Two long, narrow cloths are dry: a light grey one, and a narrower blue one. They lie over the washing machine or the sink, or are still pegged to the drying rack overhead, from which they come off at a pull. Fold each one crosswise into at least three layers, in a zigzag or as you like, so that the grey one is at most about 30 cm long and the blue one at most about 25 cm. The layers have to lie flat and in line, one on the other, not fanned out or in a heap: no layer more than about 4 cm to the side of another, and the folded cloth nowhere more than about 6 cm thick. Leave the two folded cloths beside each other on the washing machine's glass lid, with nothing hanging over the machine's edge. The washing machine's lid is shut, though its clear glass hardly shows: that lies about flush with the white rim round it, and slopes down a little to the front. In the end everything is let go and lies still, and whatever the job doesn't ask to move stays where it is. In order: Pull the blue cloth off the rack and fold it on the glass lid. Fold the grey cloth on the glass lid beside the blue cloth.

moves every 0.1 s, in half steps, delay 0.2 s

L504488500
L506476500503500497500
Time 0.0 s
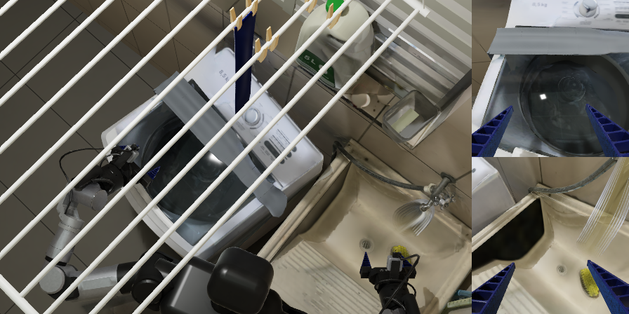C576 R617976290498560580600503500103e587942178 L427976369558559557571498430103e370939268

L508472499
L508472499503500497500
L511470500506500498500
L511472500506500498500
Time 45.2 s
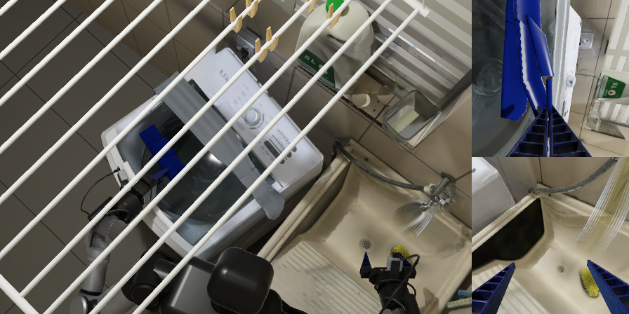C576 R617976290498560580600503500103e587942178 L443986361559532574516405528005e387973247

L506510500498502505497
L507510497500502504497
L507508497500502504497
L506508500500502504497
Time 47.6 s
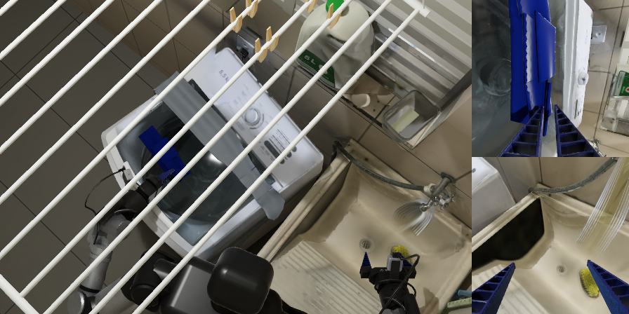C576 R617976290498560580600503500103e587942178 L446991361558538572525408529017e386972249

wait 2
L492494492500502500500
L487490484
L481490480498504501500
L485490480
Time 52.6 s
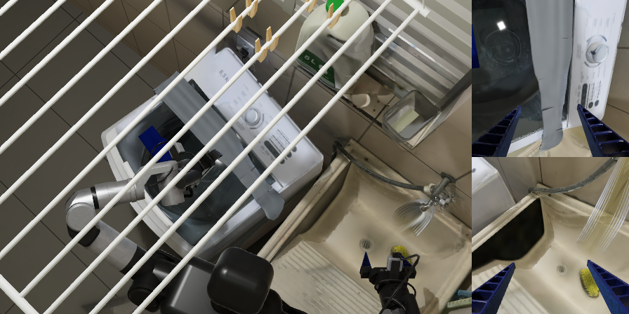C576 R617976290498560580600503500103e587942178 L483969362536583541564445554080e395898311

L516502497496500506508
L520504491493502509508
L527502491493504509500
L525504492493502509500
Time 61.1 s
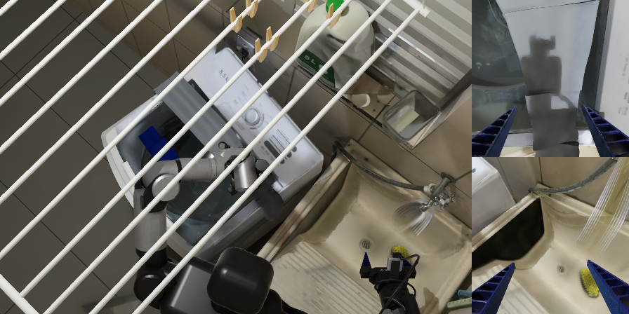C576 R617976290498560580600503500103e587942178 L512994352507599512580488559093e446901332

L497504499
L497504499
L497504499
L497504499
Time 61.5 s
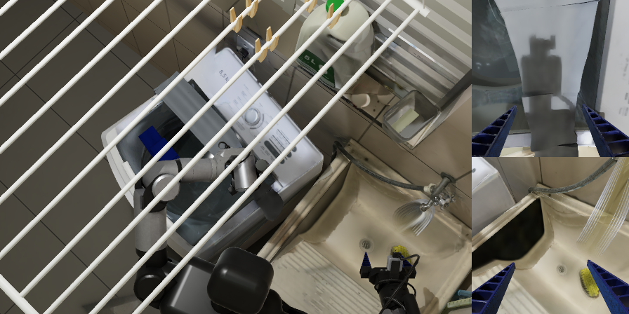C576 R617976290498560580600503500103e587942178 L512994352507599512580488559093e447901332

L497504499
L497504499
L497504499
L497504499
L497504499
L497504499501500502460
L497504499501500502460
L497498497501500502460
L497498497501500502460
L497498499498500501460
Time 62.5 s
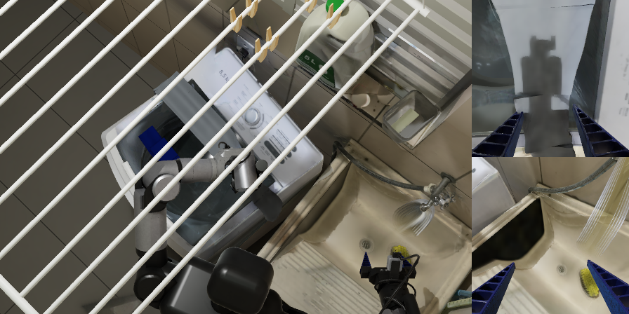C576 R617976290498560580600503500103e587942178 L512994352506599512580488559067e447901331

L498498501500500500460
hold
hold
hold
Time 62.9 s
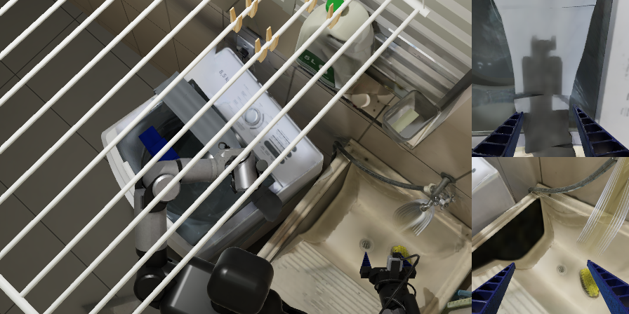C576 R617976290498560580600503500103e587942178 L512994351506599512580488559067e447901331

hold
L501488497
L504476494
L507470491
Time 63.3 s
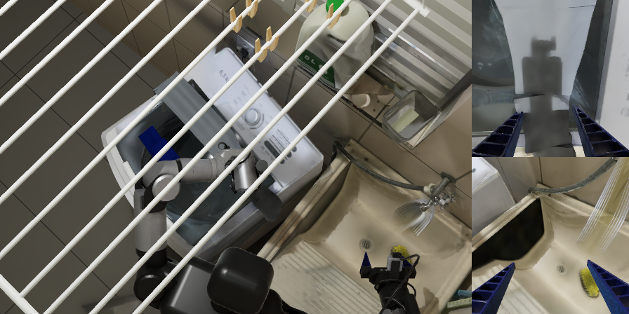C576 R617976290498560580600503500103e587942178 L512994351506599512580488559067e447900331

L507470491
L508470492
L507470491
L509470490
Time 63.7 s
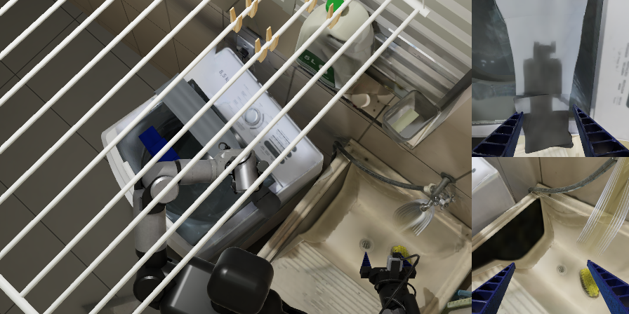C576 R617976290498560580600503500103e587942178 L512988350505599512580489559067e446898330

L509470490
L508480494e499502503
L508480492e501504502
L508478488500498500490
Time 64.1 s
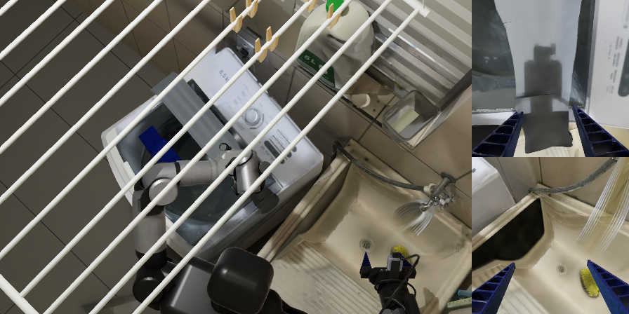C576 R617976290498560580600503500103e587942178 L514983348506599512580488559067e446896329

L510472487500496500490
L512472486
L511472489
L510472487503498501490
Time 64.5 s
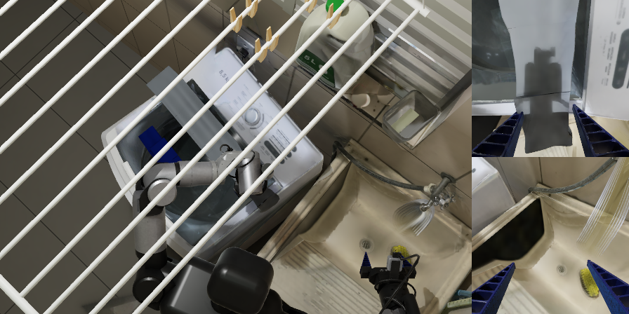C576 R617976290498560580600503500103e587942178 L515978346505599512579489561067e447895328

L508480492
L509480490
L508476488500498500490
L512470486
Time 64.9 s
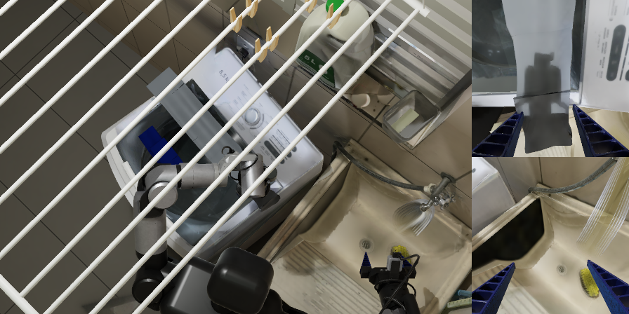C576 R617976290498560580600503500103e587942178 L516974344504599513578489561067e448893326

L510472487500498500490
L510472487500496500490
L512472486
L509480490
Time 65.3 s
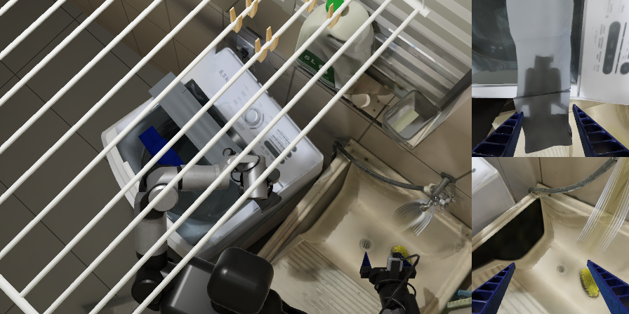C576 R617976290498560580600503500103e587942178 L517969341503599513577489563067e449891325

L507480491502498499490
L508476488e506500498
L512472486e509498496
L512474486500498500490
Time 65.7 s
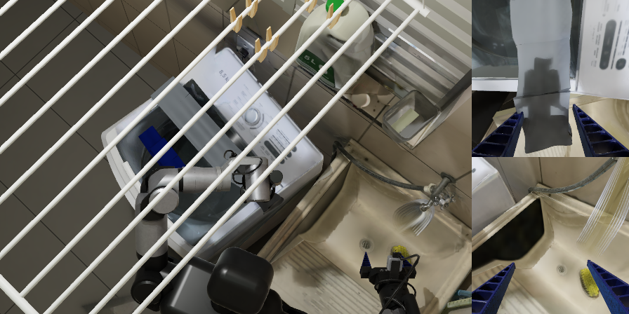C576 R617976290498560580600503500103e587942178 L519965339503599514576488564067e451889323

L510474487
L510472487502498499490
L507480491
L509480490501498502490
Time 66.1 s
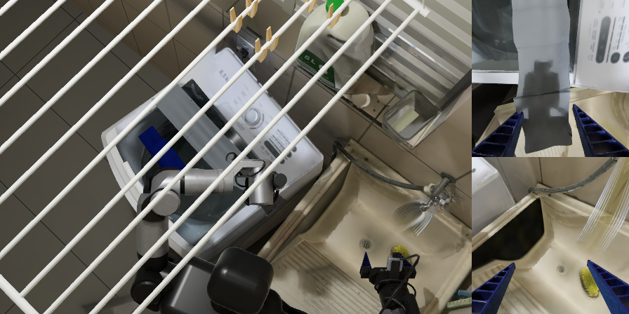C576 R617976290498560580600503500103e587942178 L520960337503599514575488565067e452888322

L508476488
L511472485502498499490
L510472487
L509472485500498500490
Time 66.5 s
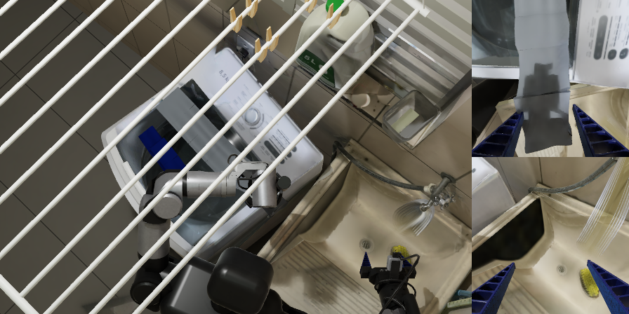C576 R617976290498560580600503500103e587942178 L522956334502599515574489566067e454886320

L510472487
L509480490
L506478493502498499490
L503474492503496501490
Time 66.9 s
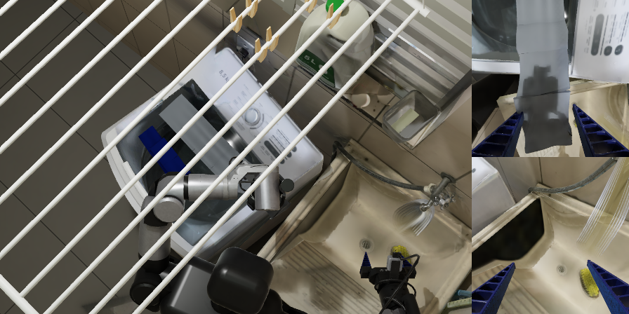C576 R617976290498560580600503500103e587942178 L523951332501599515574489567067e456885317

L503468492
L503468492503498501490
L504468494
L505470491503498501490
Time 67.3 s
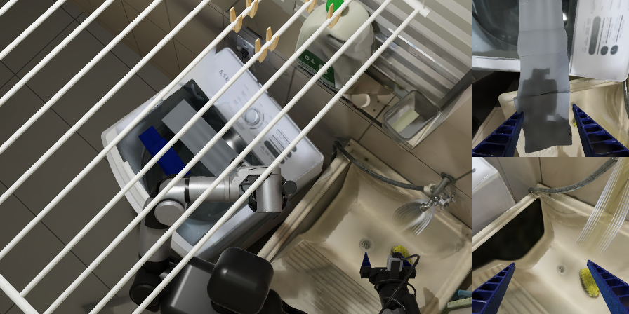C576 R617976290498560580600503500103e587942178 L523945331500599517572488568067e457883315

L496476502503498503490
L489480511504500505490
L484482518506500504490
L484482518506498504490e497486484
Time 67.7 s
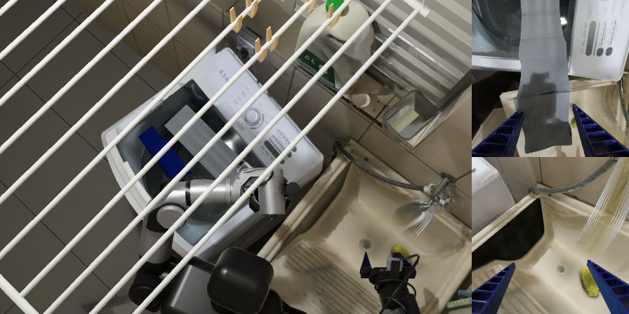C576 R617976290498560580600503500103e587942178 L522941331498598519572489568067e459881313

L484482518504498505490e499484481
L484480520506498504490
L484482518506500504490
L489486511
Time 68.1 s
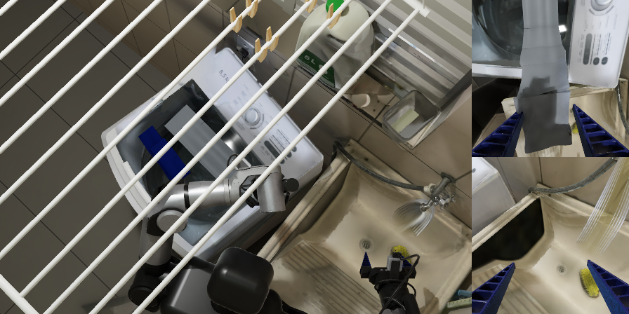C576 R617976290498560580600503500103e587942178 L519938335494597522572488569067e458880311

L488490514503498503490
L484488518504498505490
L483488520504498505490
L483488520506500504490e495490487
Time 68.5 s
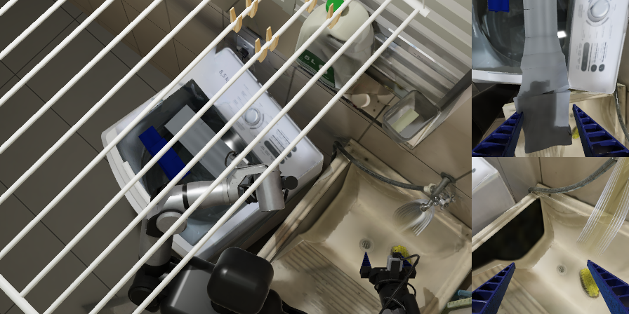C576 R617976290498560580600503500103e587942178 L516935338491596525572489569067e458879310

L481488521506500504490e494488485
L481486521506498504490
L482488519
L480490519503500503490
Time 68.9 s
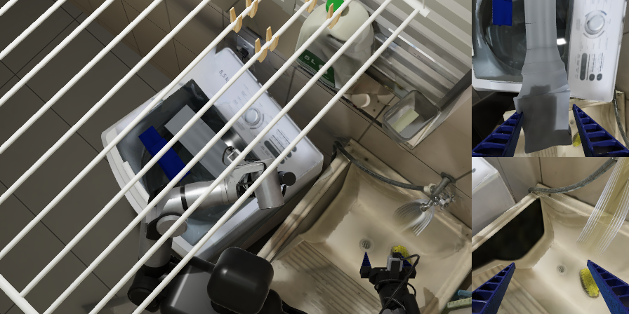C576 R617976290498560580600503500103e587942178 L512933342488595529572488569067e457877308

L481492521506500504490
L481494521506498504490
L478494520504498505490
L478494520504500505490e496492491
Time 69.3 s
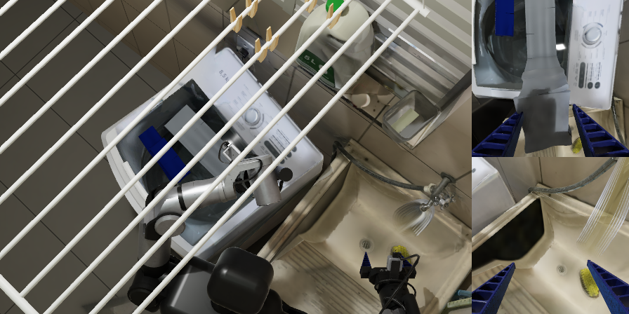C576 R617976290498560580600503500103e587942178 L508932347486594532572488569067e456877308

L482496519e495492489
L485494517503498503490
L491498510
L492498508503500503490
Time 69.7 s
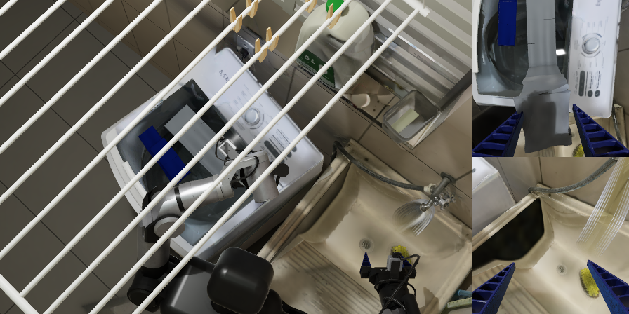C576 R617976290498560580600503500103e587942178 L504931351483593533572488569067e455876307

L489498511
L488496512503500501490
L489496511
L491498510503500503490
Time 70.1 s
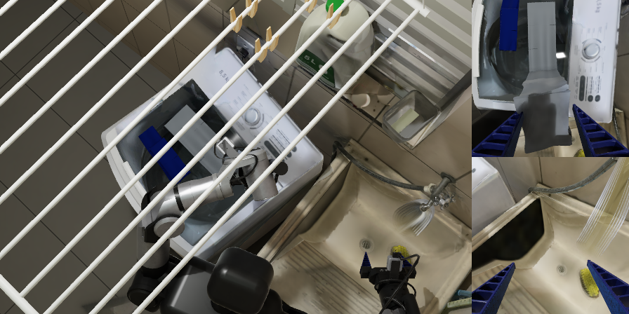C576 R617976290498560580600503500103e587942178 L502931353481592535572488569067e454876307

L493498509
L494498507
L494498507
L492498508503500501490
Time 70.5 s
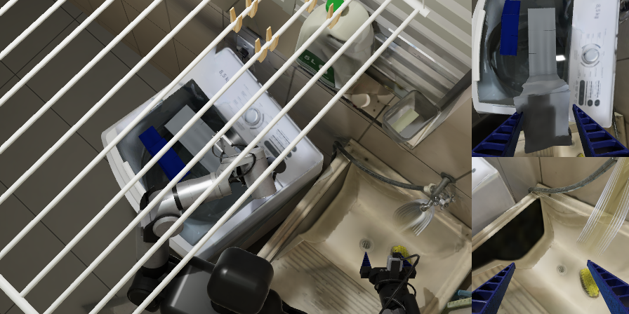C576 R617976290498560580600503500103e587942178 L501930354480591536572488569067e454876308

L492500508e501496493
L494500507
L494498507501500502490
L494498507502500504490
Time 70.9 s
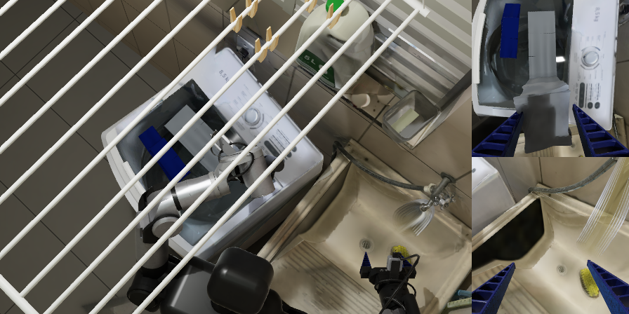C576 R617976290498560580600503500103e587942178 L499930356480591537572488569067e453876307

L492498508
L494498507
L494498507503500501490
L492500508
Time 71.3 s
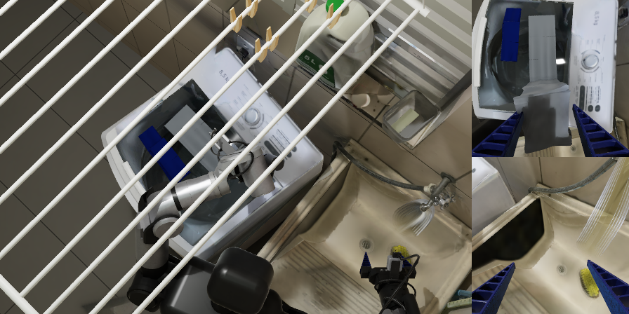C576 R617976290498560580600503500103e587942178 L498930357478590538572488568067e453875307

L497500503
hold
hold
hold
